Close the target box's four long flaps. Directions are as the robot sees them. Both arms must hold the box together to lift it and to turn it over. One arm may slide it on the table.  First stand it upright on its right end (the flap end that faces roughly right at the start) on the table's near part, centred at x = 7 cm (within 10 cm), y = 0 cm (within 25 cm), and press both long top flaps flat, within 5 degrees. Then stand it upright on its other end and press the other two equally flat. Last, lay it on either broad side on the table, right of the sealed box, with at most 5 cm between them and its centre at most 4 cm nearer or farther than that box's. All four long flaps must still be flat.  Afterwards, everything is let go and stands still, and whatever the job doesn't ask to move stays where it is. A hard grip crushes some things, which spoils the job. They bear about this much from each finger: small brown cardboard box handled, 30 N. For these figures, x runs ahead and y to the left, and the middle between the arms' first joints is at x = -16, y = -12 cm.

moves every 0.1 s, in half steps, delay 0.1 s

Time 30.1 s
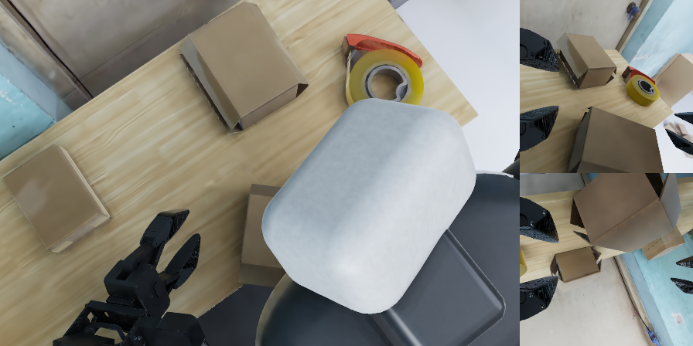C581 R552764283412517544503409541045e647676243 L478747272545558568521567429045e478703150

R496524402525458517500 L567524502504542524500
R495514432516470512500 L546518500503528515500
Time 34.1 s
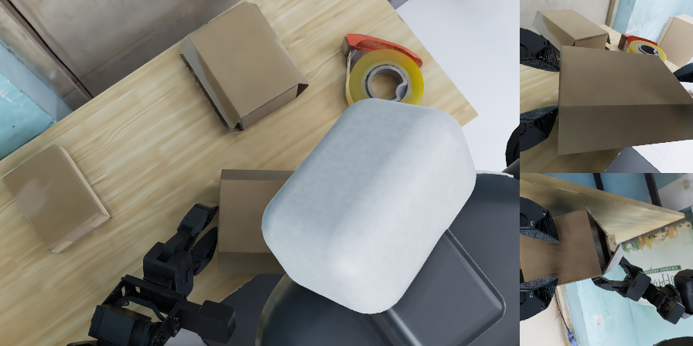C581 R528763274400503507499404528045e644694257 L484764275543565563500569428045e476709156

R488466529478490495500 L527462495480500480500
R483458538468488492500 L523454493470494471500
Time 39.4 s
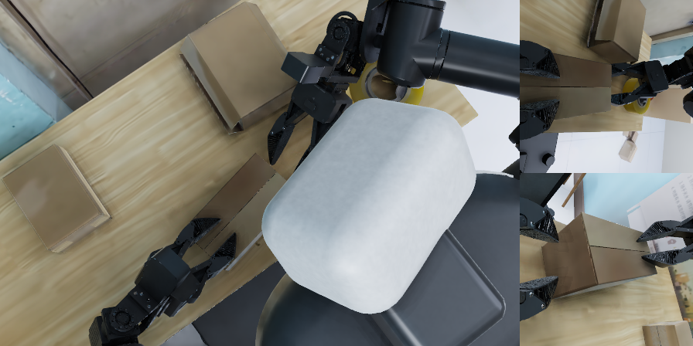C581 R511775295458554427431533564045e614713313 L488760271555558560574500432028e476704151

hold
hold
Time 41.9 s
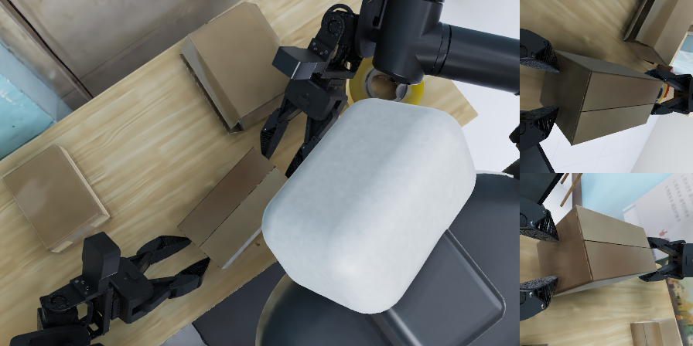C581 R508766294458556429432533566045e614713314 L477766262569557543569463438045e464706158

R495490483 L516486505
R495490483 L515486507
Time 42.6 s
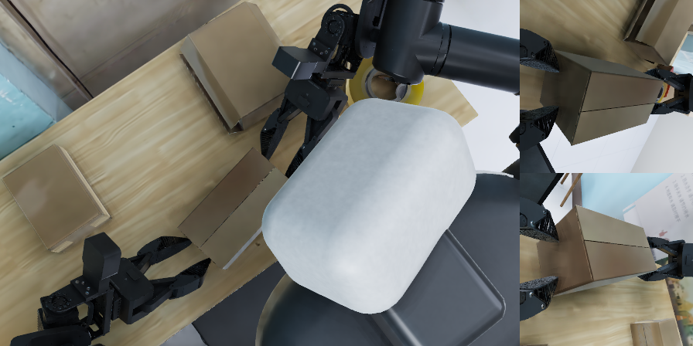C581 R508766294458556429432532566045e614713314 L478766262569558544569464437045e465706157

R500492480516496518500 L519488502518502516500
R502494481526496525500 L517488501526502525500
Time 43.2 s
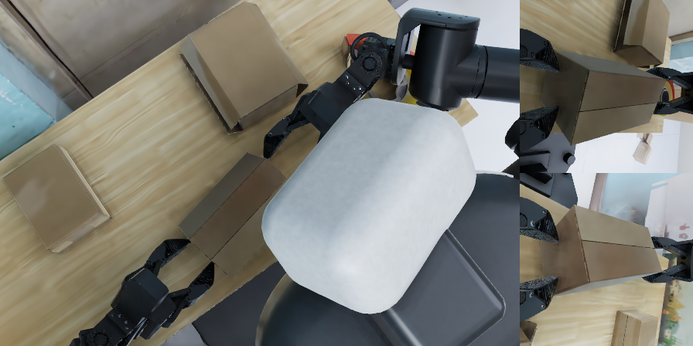C581 R508766294440564452428483567045e630705308 L478767261545564562573513433045e479697145

R506488482540498547500 L514480501549504538500
R504482482537496550500 L513478500550506537500
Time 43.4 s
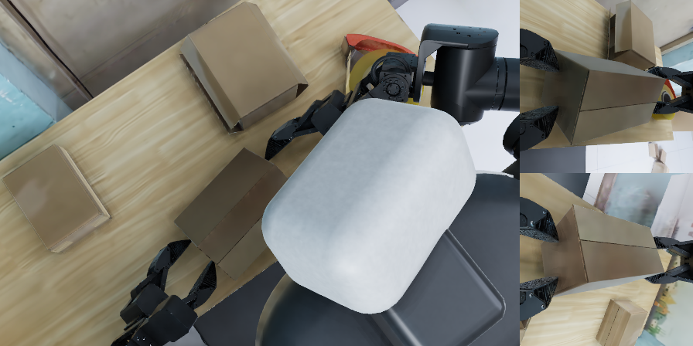C581 R508765294429560462433460563045e635700306 L478765262536559572569536437045e485693142

R500474487532492553500 L510472503553508536500
R500470490529488554500 L509466505555512533500
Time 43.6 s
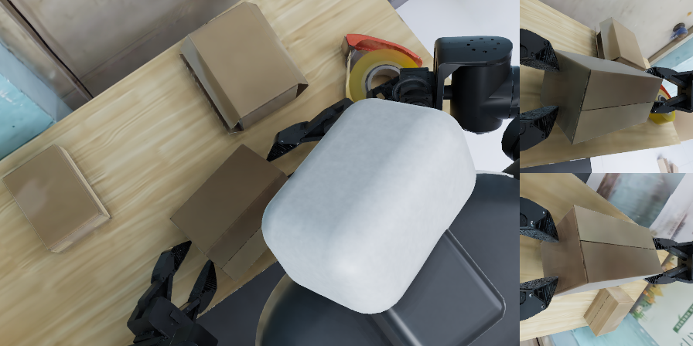C581 R507763294419550468441440554045e638698304 L477763262529550582560557444045e489692141

R497464495528484555500 L508460506556518532500
R494462495528480555500 L504458508554520532500
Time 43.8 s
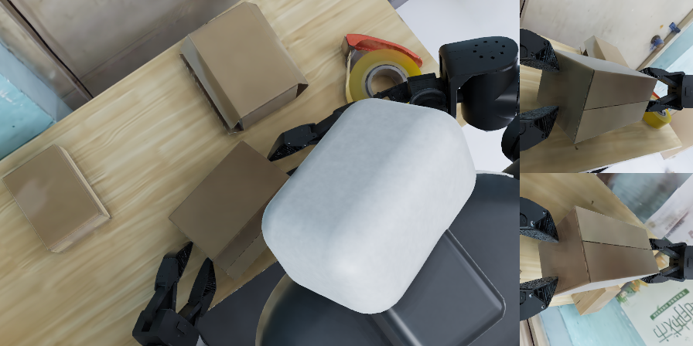C581 R507760294414540469449427546045e639698304 L477760262528539588552570452045e490694142

R490462497525472555500 L504458511550520534500
R487462497523466554500 L504460511548520533500
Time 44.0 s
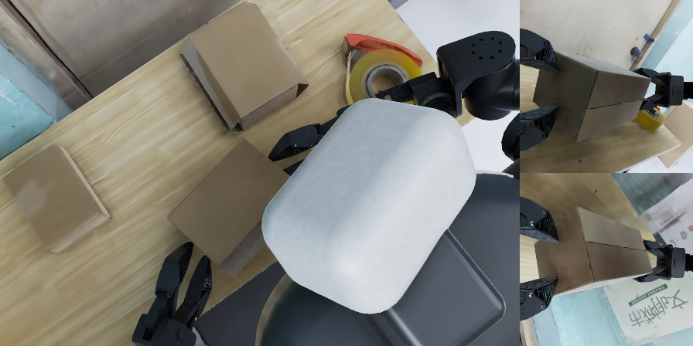C581 R507757294410526465462414534045e636700304 L477757262530527592540584463045e489698144

R485466496523460549500 L510464510544522532500
R486466492522454546500 L512468507539522531500
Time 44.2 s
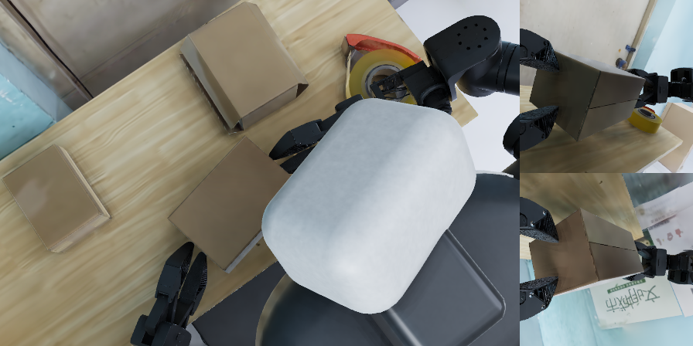C581 R506753295412511453478404519045e628706308 L477753263534513593523595478045e488703148

R489470489523450541500 L518472506536524528500
R490474484524448537500 L522476505533524529500
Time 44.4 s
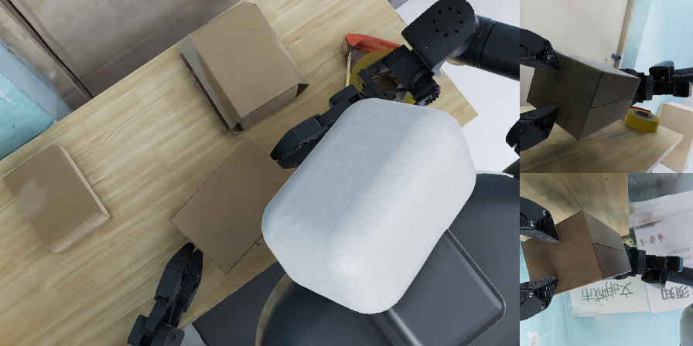C581 R506751295418505442487401510045e621709312 L477752263538508592514598486045e488705150

R494478482527444534500 L522478505530524526500
R496480482528444529500 L523478506530522526500
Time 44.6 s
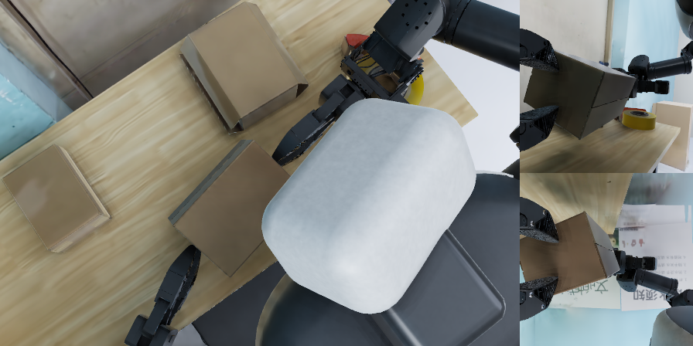C581 R507750294434502425502400496045e610710320 L477750262545501589500600499045e484707152

R496486482532444528500 L521484506529524531500
R496492482536446526500 L521488506528526532500
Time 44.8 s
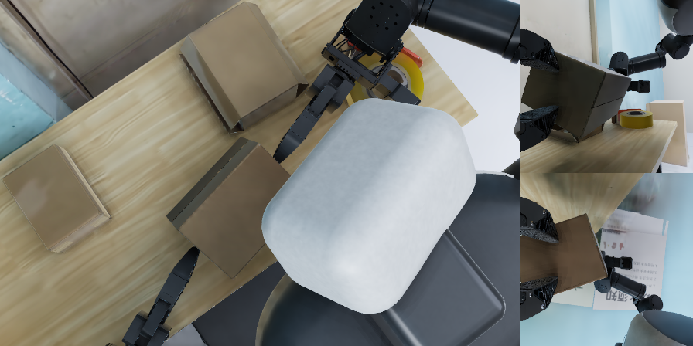C581 R507749294449506414512402486045e603708326 L478750262551499586488599509045e481707153

R498496480540450527500 L518494509528528535500
R498498483542454528500 L518498509529530538500
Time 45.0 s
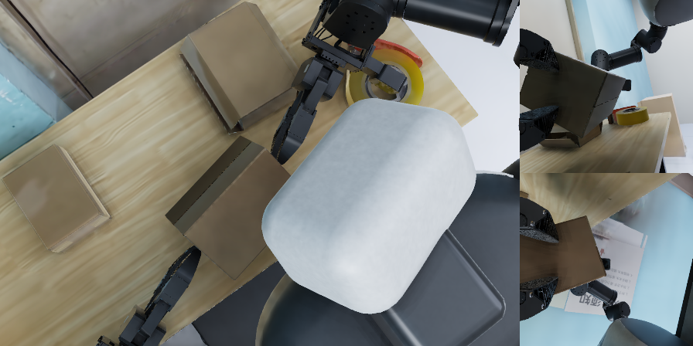C581 R508750294463516409523406474045e597705331 L478750262559499581476595519045e476706153

R498506480543460529500 L518508506528532542500
R499512479545466530500e493466528 L516516505527532547500
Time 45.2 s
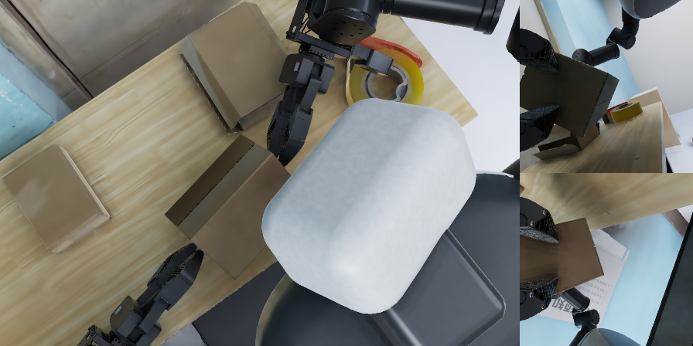C581 R508751294471526408533412465045e595702334 L478751262565501576466590528045e472706154

R502522478543474529500e514472518 L515524507524532550500
R503530480542480531500 L515526507523532551500
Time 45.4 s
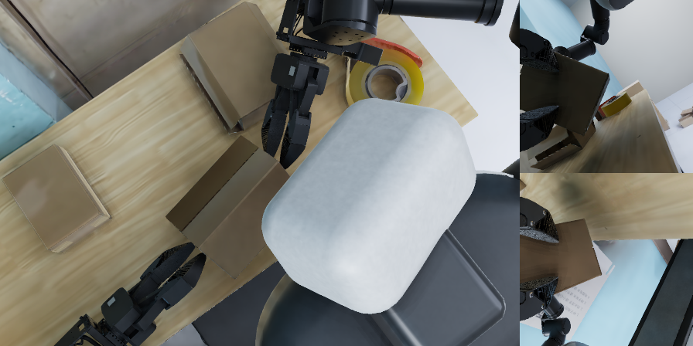C581 R508754294477540411544423454045e596699336 L478755262572508568454580539045e468706156

R503534477539484531500 L515530507519530553500
R504538475536488531500 L516530505516528554500
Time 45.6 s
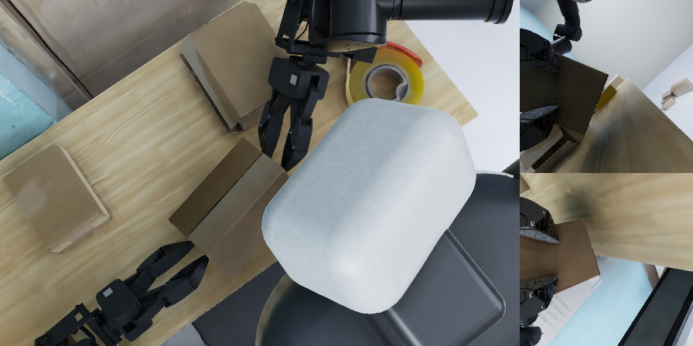C581 R508759294477552418555437445045e599698337 L478759262577519561444567549045e464705157

R503542477532490528500 L515534507513522548500
R503546477528492522500 L515536507512516543500
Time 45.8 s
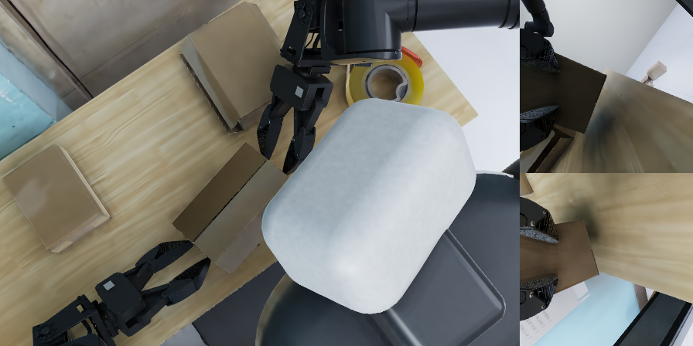C581 R508765294473563427564455438045e604697335 L478766262576536554435549558045e461703157

R499548479518494516500 L515540507510510526500
R499550479507496511500 L515544507506506512500
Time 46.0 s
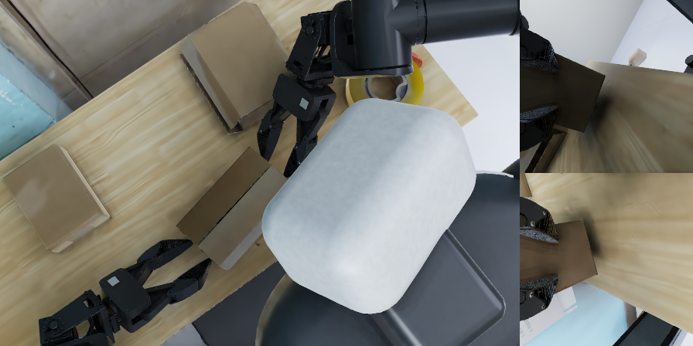C581 R508769294471567431566463435045e606698334 L478770262573542553432541561045e460703157

R495536483501498506500 L514532508505504504500
R493520487 L511516509
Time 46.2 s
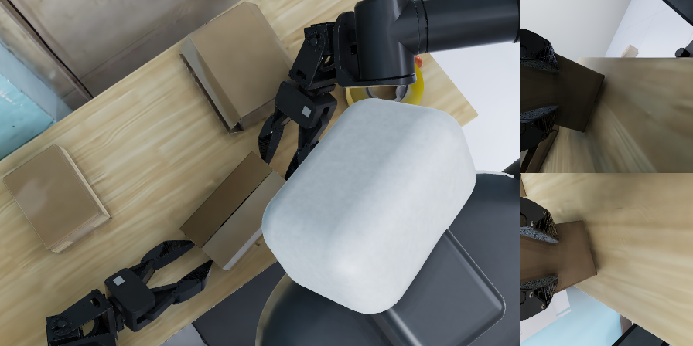C581 R509775294470568433567466435045e606699333 L478775262572545552432537563045e460704158

R490504487 L509504507
R492500484 L512498507
